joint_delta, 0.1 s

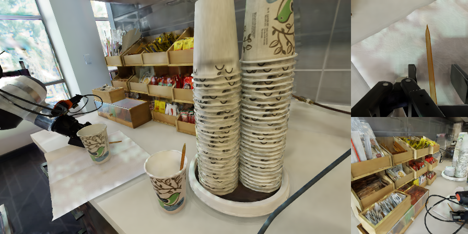R joints -39 13 75 -151 -84 116 -29, 421 117 15, 53 -55 -64, -73 -69 -2, 45. Camera 203 -516 329, 66 64 -39, 65 -75 -12

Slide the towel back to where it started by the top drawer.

R540538479519513456503499
